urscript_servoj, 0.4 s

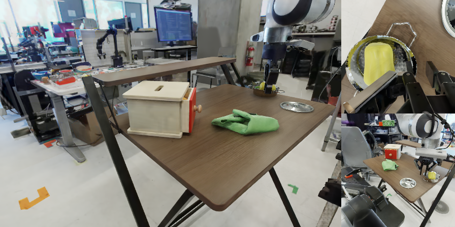R joints -21 42 5 -102 -5 144 -43, 623 -177 36, -2 2 -100, -50 87 2, 25. Camera 352 568 248, 69 -61 -39, -67 -74 -4
servoj([-0.3682, 0.7402, 0.0894, -1.7828, -0.0819, 2.5066, -0.7505])
rq_move(182)

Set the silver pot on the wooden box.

servoj([-0.3650, 0.7477, 0.0805, -1.7860, -0.0919, 2.5320, -0.7486])
rq_move(183)
